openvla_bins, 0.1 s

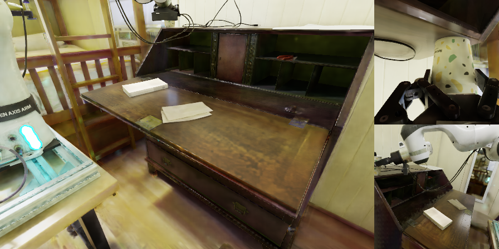R -107 -652 1099, 9 -6 99, -100 -3 9, 76. Camera 285, -2 -87 -49

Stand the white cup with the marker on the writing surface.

128 127 126 128 128 128 107
